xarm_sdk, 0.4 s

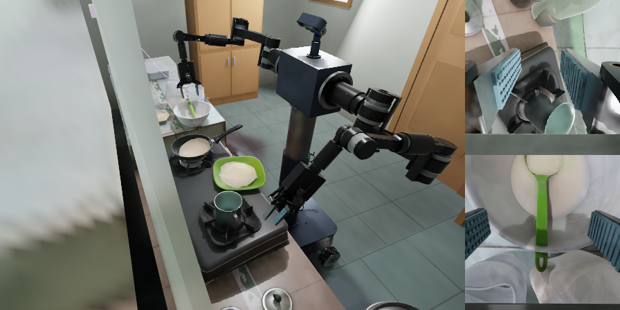R 474 -511 346, -1 27 -96, 100 4 0, 84. L 489 539 365, 61 -2 -79, 76 -24 60, 39. Camera 835 1037 1057, -31 -74 -59, -92 38 0
right.set_servo_cartesian([473.9, -511.5, 346.0, -179.8, -15.9, 92.4])
right.set_gripper_position(850)
left.set_servo_cartesian([489.2, 539.0, 365.1, 142.7, -7.5, 78.4])
left.set_gripper_position(388)

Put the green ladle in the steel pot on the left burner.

right.set_servo_cartesian([474.7, -511.1, 341.9, -180.3, -15.8, 92.6])
right.set_gripper_position(796)
left.set_servo_cartesian([489.0, 541.4, 364.8, 142.7, -7.7, 78.5])
left.set_gripper_position(408)
